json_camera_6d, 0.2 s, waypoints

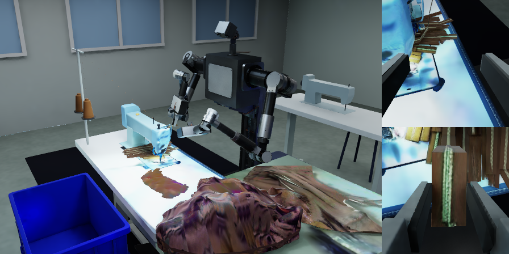R -103 -21 2047, -27 94 23, -36 -32 88, 24. L -20 38 1799, -30 15 94, 94 -11 31, 49. Camera 869, 0 -94 -34
{"right": {"position": [-0.103, -0.021, 2.047], "rotation": [-0.894, -0.151, -0.421, -0.360, -0.316, 0.878], "gripper": 0.024}, "left": {"position": [-0.020, 0.038, 1.799], "rotation": [-0.153, -0.983, 0.105, 0.943, -0.114, 0.313], "gripper": 0.049}}

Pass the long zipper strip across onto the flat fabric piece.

{"right": {"position": [-0.107, -0.052, 2.026], "rotation": [-0.828, -0.161, -0.537, -0.477, -0.299, 0.826], "gripper": 0.017}, "left": {"position": [-0.020, 0.038, 1.799], "rotation": [-0.152, -0.983, 0.105, 0.943, -0.112, 0.313], "gripper": 0.049}}
